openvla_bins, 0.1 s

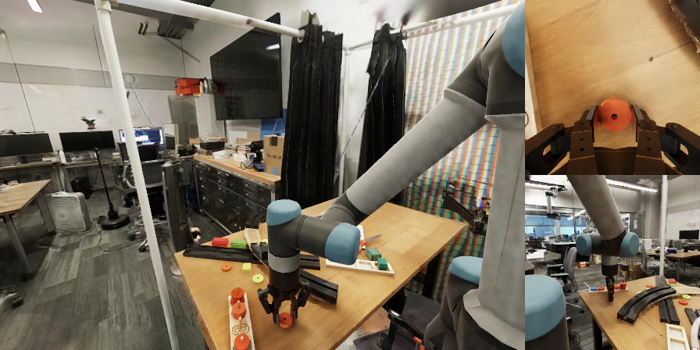R 57 358 542, 4 97 25, 98 -9 18, 34. Camera 512, -3 -97 -25

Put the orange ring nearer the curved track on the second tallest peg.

125 118 126 128 128 128 61
